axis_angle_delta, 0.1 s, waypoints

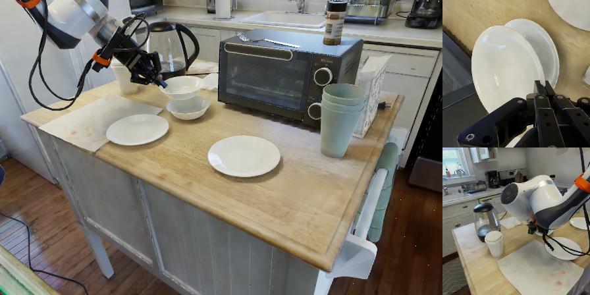R 636 60 92, 23 -65 -72, -24 68 -69, 4. Camera 15 -554 406, 70 46 -54, 53 -85 -4

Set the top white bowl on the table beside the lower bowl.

position: -0.1 1.0 -0.1; rotation: 0.05 0.12 0.99 3.7; gripper: 0.0
